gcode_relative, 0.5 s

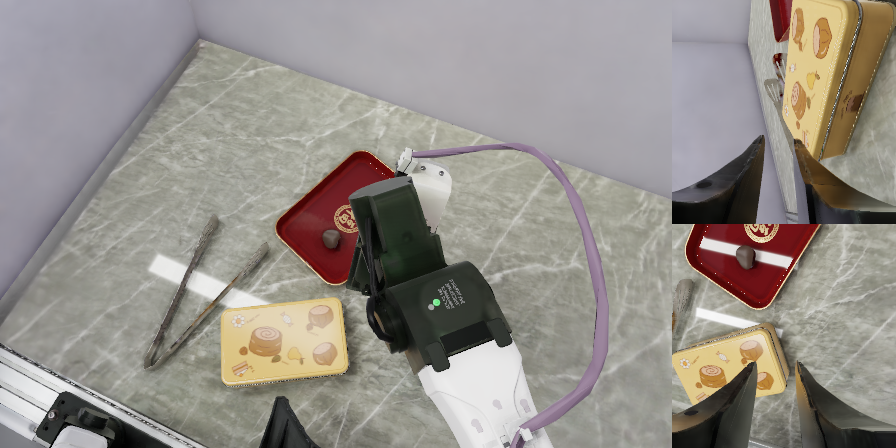R 358 26 207, 51 26 -82, 23 -96 -15, 30. L 152 63 120, 92 26 -31, -25 -23 -94, 25. Camera 167 -7 773, 36 17 -92, 41 -91 -1

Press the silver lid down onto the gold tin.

T1 G91 G1 X-0.3 Y0.1 Z0.3 A-0.2 B0.1 C0.1 S30.4
T2 G91 G1 X0.0 Y0.0 Z0.0 A0.0 B0.0 C0.0 S25.5
